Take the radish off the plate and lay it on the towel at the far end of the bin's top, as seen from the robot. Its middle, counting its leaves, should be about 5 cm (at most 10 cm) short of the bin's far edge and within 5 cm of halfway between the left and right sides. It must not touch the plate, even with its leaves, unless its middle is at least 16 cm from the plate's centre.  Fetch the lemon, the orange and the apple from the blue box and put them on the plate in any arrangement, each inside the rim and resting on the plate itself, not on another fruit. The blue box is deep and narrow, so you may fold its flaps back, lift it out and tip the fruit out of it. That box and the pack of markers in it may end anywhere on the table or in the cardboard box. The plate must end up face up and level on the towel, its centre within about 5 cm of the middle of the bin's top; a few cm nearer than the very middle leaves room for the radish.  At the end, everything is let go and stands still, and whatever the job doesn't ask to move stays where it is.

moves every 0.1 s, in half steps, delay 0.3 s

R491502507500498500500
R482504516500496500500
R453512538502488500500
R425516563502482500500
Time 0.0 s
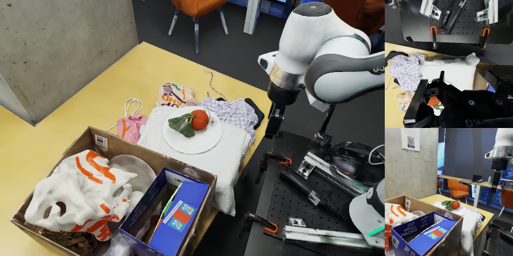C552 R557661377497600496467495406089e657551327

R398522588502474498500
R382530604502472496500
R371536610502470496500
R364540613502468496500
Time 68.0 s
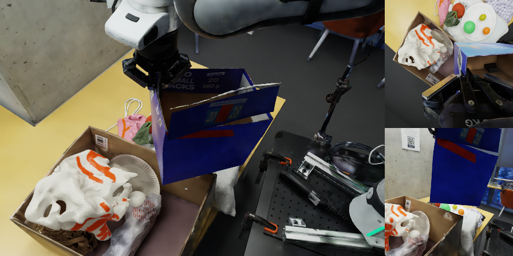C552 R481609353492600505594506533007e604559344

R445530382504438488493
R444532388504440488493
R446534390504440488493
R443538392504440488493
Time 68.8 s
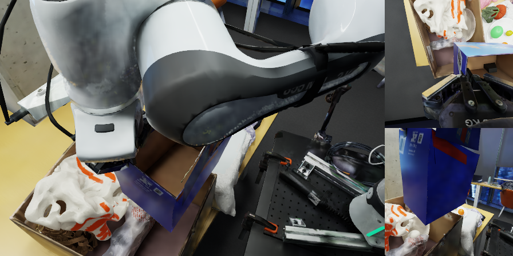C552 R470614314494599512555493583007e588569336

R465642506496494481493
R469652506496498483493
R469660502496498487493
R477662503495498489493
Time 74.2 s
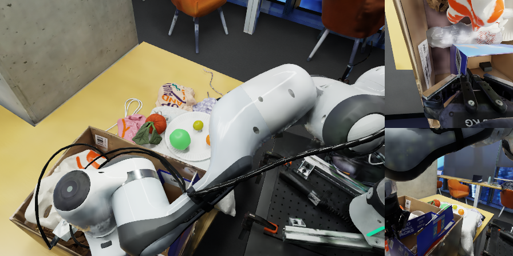C552 R461694309510599508546488588008e565598338

hold
hold
hold
hold
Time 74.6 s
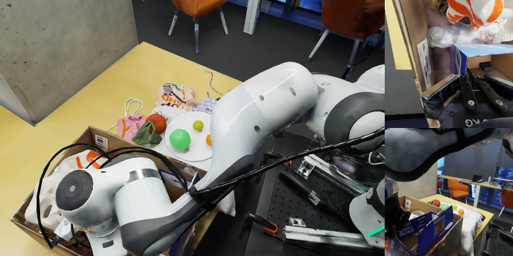C552 R461694310510599508546488588008e566598338

R502500498498500498524
R502500498498500498524
R502500498498500498522
R502500496498500500513
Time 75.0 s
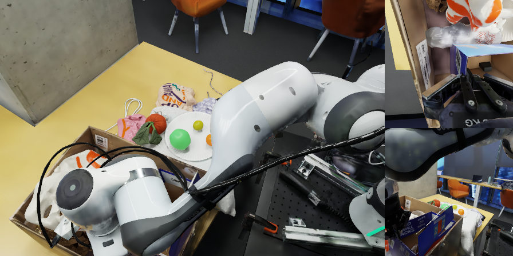C552 R461694310510599508546488588008e566598338

R503500494
R503500494
R501498494
R501498496
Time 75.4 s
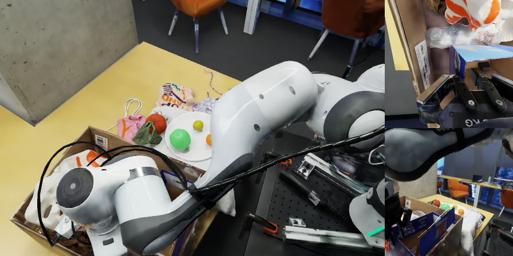C552 R461694310510599508547488588031e566598339

hold
hold
hold
hold
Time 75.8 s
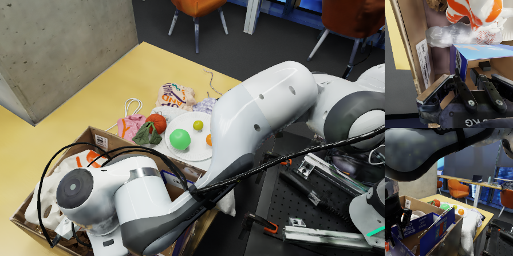C552 R461694310510599508547489588031e566597339

R500486500
R500472500
R500432500
R502398502
R509368525
R512350548500502500500
R522374594498504502505
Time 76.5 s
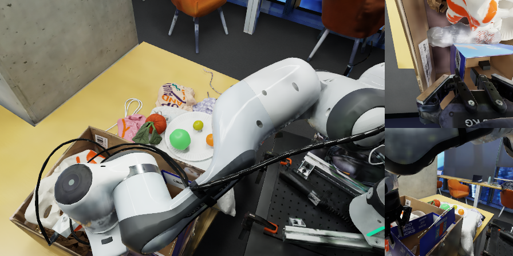C552 R461688309509599507547489587031e568594339

R532404629498506504505
R544444657496508503508
R555472668495508505500
R555486668495508507507
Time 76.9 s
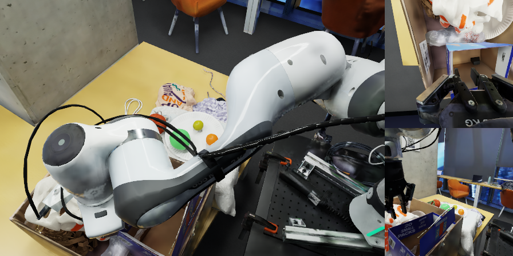C552 R463667319508600506551491585036e574585343

R555490665495508509500
R554486660497508510507
R550482658496506512500
R543480647496506512506
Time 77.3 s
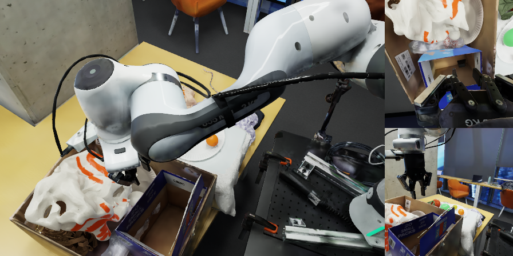C552 R470663347507600503558494581044e584576353

R538480638496506512500
R527482604499502510500
R517486573499500508500
R504490535501498506500
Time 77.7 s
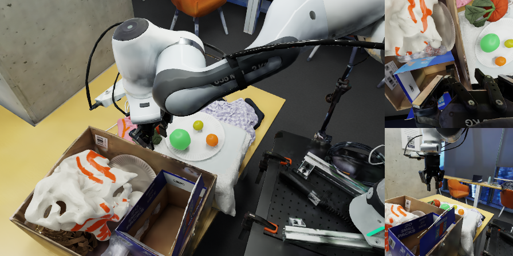C552 R478661371503600500563498577052e593570359

R493492511501496506500
R488494502501494506500
R488494502501494506500
R488494502501494504500
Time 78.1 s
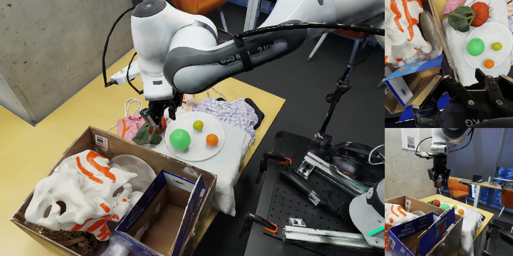C552 R482660380502600499565499576052e597568362

R487494504501494504500
R487494504
R491496505
R494498503
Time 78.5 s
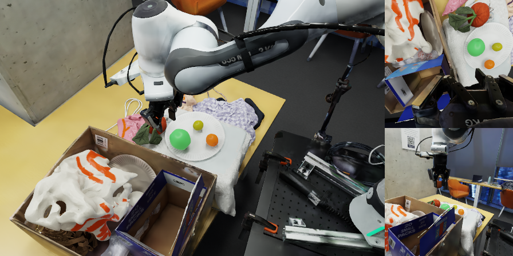C552 R482660380501600500564500576052e597568361

R496498501
R496498499
R496498499
R496498499
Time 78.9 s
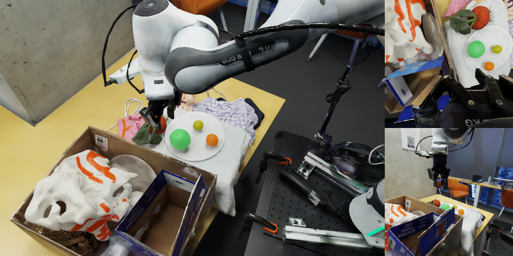C552 R481659381500600500563500577052e597568361

hold
hold
hold
hold
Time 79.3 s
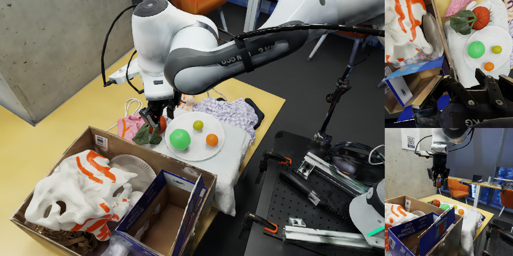C552 R481659380500600500563500578052e597568361

hold
hold
hold
hold
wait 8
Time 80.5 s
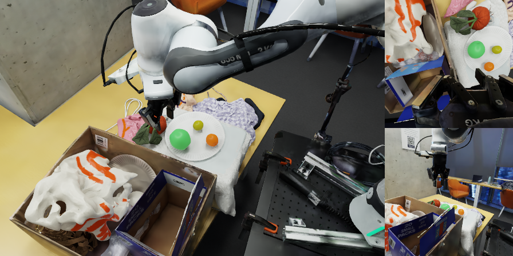C552 R480659380500600500563500577052e597568361

done
